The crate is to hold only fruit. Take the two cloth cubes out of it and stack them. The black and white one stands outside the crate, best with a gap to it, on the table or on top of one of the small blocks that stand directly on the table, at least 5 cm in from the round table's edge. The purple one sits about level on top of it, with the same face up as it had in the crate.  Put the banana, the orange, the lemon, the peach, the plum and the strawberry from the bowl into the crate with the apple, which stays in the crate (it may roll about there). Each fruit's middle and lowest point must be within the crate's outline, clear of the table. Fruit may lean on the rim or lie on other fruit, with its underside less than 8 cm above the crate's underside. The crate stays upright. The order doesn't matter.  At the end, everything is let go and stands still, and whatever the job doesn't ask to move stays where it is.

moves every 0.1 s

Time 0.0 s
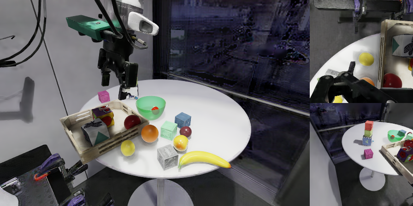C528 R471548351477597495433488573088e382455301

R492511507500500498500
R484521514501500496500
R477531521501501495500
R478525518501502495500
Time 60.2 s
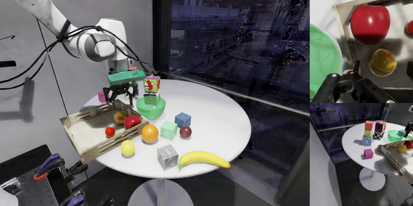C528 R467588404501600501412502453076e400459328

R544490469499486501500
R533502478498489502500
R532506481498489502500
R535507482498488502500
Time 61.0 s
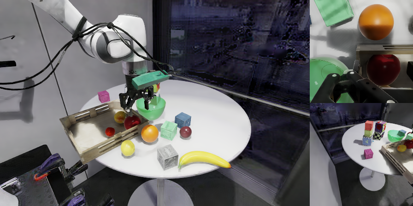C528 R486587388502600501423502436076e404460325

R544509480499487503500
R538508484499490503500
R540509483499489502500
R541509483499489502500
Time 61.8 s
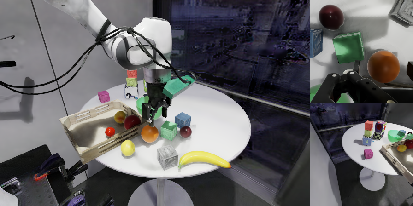C528 R505589375502600501437502423076e413463327

R545510480499487503500
R539510484499490503500
R540510483499490503500
R542511482499489502500
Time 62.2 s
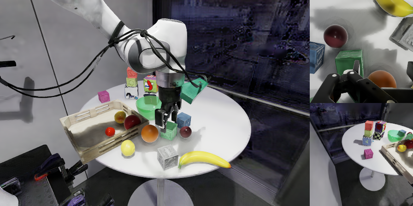C528 R515590368502600501444502417076e419465327

R545511480499487502500
R539511484499489503500
R540511482499489503500
R542512482499489503500
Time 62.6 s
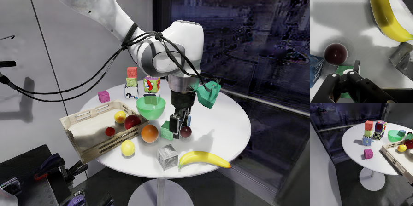C528 R525591361502600500453501412076e425468327

R544512480499488503500
R539512484500490503500
R536512486500490503500
R532511489500491503500
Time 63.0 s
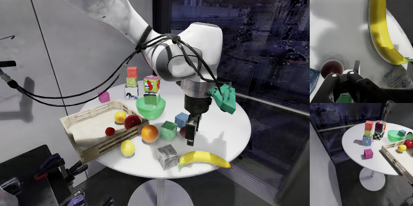C528 R535592355502600500461501408076e430472327

R529511491500492503500
R525510493500493503500
R522510495500494503500
R519510497500494503500
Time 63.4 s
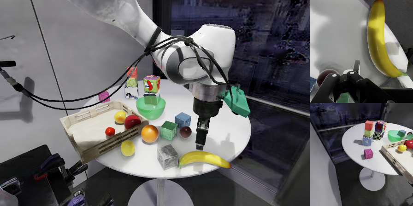C528 R540593351502600499465500406076e434475327

R517509499500495503500
R515509499501495503500
R514509499501495503500e517514495
R514509498501495503500e517514494
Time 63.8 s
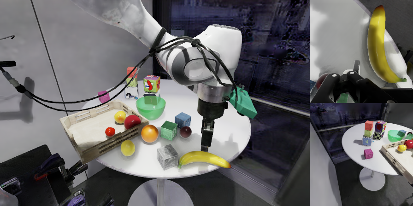C528 R543593350502600500468501405076e436476326

R512509498500496502500
R511508497499497502500
R508508498498497502500
R507508500498497502500
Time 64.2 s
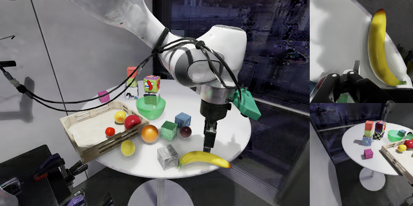C528 R545593350502600502469502405076e438477325

R506508500498497502500
R506509499498497502500
R506508499499498502500
R505506499
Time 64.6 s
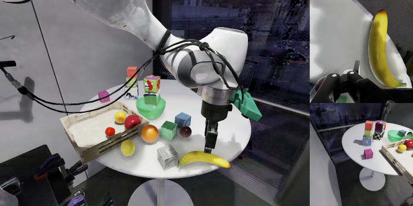C528 R545595350500600500471500404076e439479325

R503503499
hold
R499498501
R498497501
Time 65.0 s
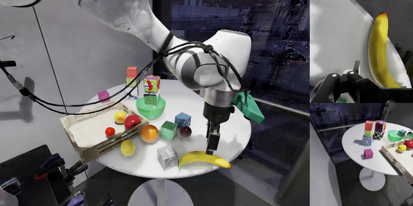C528 R547596349500600500471500404076e441480325

R498498501
R497498500
R497499499
R497499499
R497499499
R497499499
R497499499
R497511500500495500483
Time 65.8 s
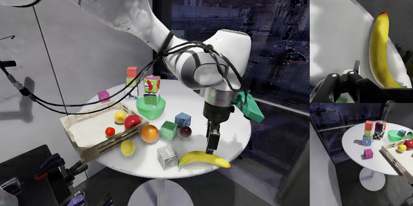C528 R547596350500600500471500404076e441480325

R497521500500491500483
R497528501500489500486
R501525501500492499500
R505526501500495498500e512510493
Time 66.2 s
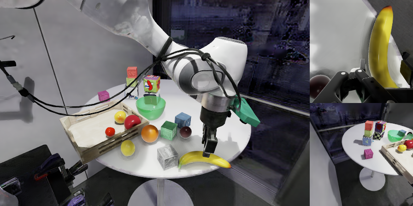C528 R544601350498600500480499402059e442481325

R507524501500497498500e512510491
R507522501
R507520501
R507519502501501497500
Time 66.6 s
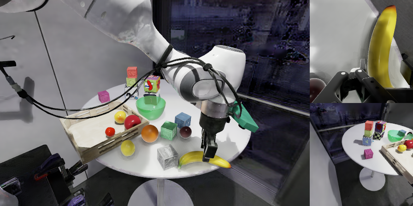C528 R544605349497600499483499402059e444483323

R507518503501502497500
R506518503501502497500e510509492
R506517503500502498500e510509490
R506515502500502498500
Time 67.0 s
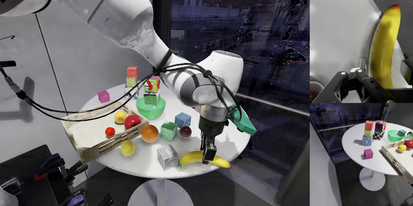C528 R544608349498600499484499401059e445484322

R507512502501502498500
R507509503501503497500
R507508504501503497500
R507507504501503497500
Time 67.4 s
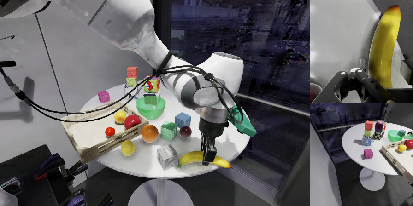C528 R544609349498600499483499401059e446484320

R506508503501503498500
R505507502
R503506501
R503503500
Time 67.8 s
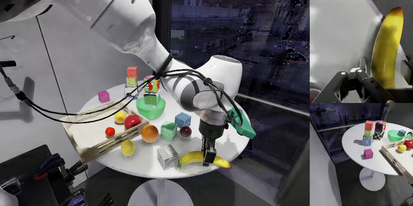C528 R545611350499600500481500402059e447485320

R502500500
R502498500
R501498501
R501498501
R501498501
hold
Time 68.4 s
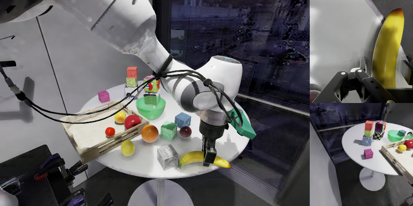C528 R546611350500600500481500402059e447486320

hold
hold
hold
R499500499499499500460
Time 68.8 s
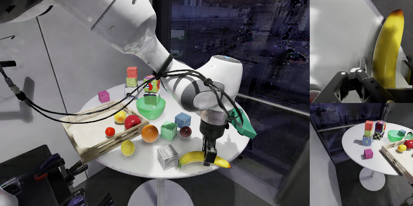C528 R546611350500600500481500402057e447486320

R499500499499499500460
R499500500499500500460
R499500500500500500460
R499500500500500500464
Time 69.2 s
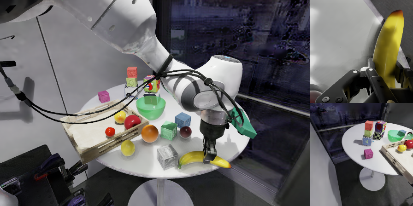C528 R546611350500600500481500402032e447486320

R498501500500500501468
R498501500500500501468
R498501500500500501468
hold
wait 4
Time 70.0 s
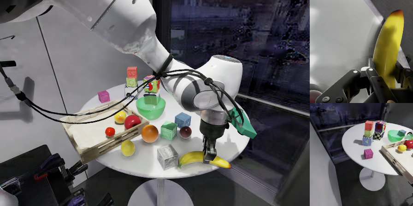C528 R546611350500600500481500402032e447485320

R500478498
R502455497
R497436499500505499490
R491422502501510498490
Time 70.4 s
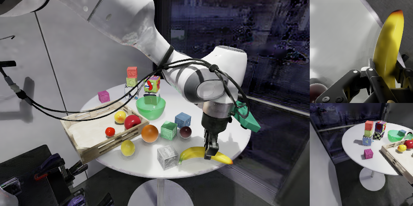C528 R546602349499600499479499402032e444483320

R477432508501516498490
R464448514501519499490
R457467515501518499490
R451483516501518499490
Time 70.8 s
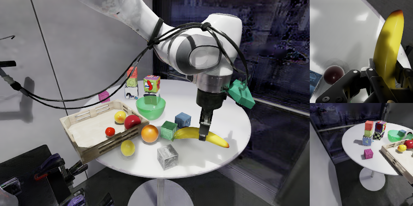C528 R540587354499600499464498407032e435474321

R449492516501519499490
R451495514501519498490
R452495515502520497490
R453494516502520496490
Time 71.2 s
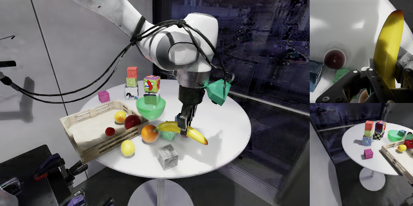C528 R526587360496600498448496415032e428469322

R455493515502519496490
R455493515502519496490
R454493516502520495490
R456493516502519495490
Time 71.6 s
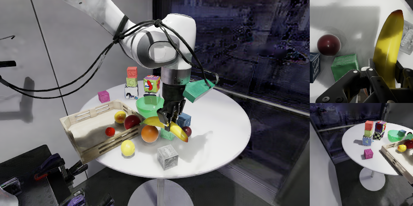C528 R513587365496600497433495426032e420465322

R455494517503519495490
R454494518503520496490
R456494517503519496490
R456494517503519495490
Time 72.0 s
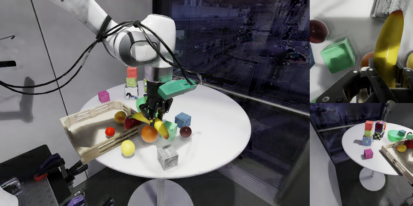C528 R501588371496600497421495439032e413462323

R455495518503520495490
R457495517503519495490
R456496518503519496490
R456496518503520496490
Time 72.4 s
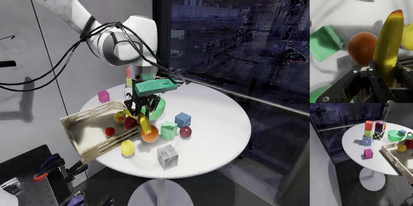C528 R488588377496600497411495455032e406460322

R458496517503519495490
R458497518503519495490
R457497518503520495490
R459497517503519496490
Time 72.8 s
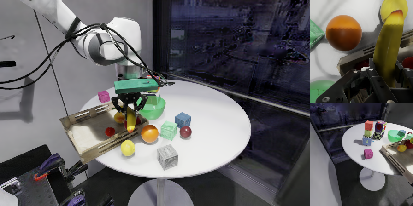C528 R475589383496600497404496472032e401458322

R459498517503519496490
R459500518503520496490
R461500517503519495490
R460502518503519495490
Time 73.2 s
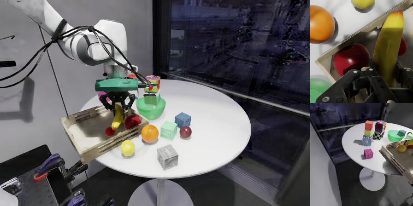C528 R464590388496600497401496488032e397457322

R460504518503520495490
R462504517503519496490
R463510516503518496490
R465514516504517496490
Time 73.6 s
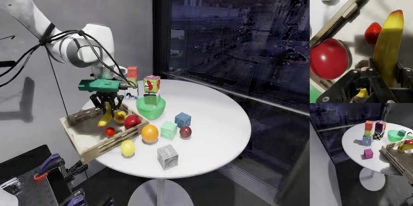C528 R450594395497600497400497508032e393457323

R468517515504515496490
R478513510504511497490
R489517507503507497490
R498519504503504498490
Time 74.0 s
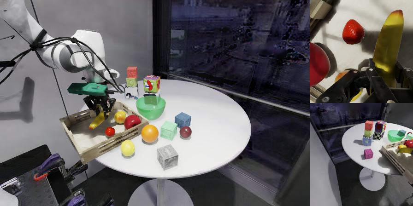C528 R442598397498600497402498518032e393457324

R503522504503502498490
R504522503503501497490
R505520503503500497490
R505516502502500497490
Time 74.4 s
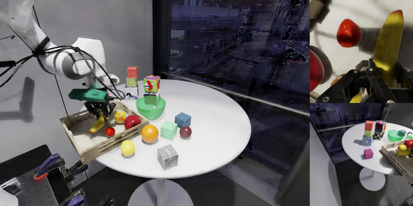C528 R441604398497600498402498519032e397458327

R506513502502500497490
R507511502502500497490
R507510502503500497490
R508510502503500497490
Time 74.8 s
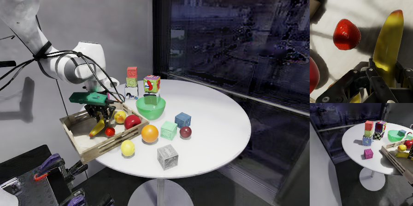C528 R441608398497600497402498518032e400459329

R508507502503500497490
R508504502503501497490
R508502502503501497490
R508500502503500497490
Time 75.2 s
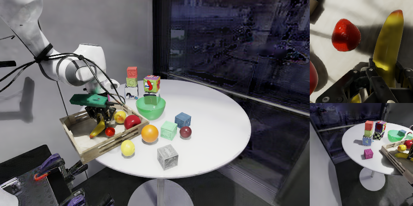C528 R441609398497600498402498519032e401460330

R508500502503500497490
R508499502503500497490
R506500500502500497490
R503500499
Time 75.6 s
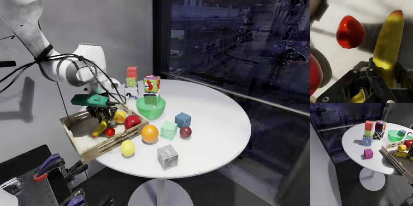C528 R443609398499600500402499519032e402460329

hold
hold
hold
R500499500500500500520
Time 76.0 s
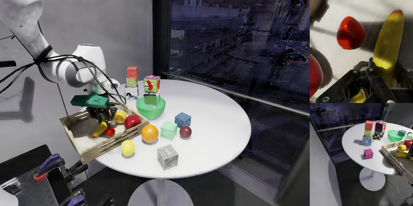C528 R443609398500600500402500519032e402460329

R500499500500500500520
R500499500500500500520
R500499500500500500513
hold
